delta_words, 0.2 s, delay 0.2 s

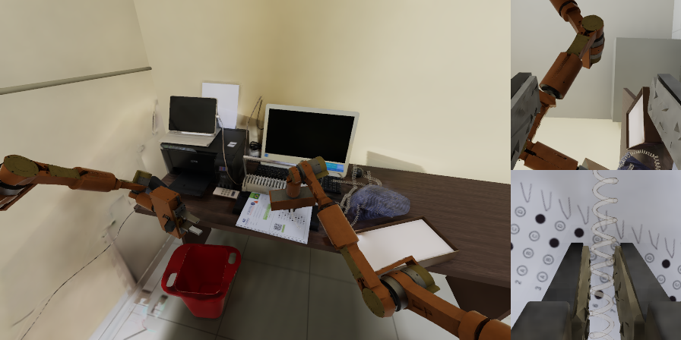R 145 615 621, 12 90 43, 99 -14 3, 7. L -169 501 437, 86 -4 -51, 3 100 -3, 39. Base. Camera 684, 0 57 82, 100 -1 0

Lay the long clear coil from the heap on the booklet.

R left 27 down 27 away 12 tipnear 2 ccw 5 tipleft 2 close 7 L right 0 open 1 B500500500
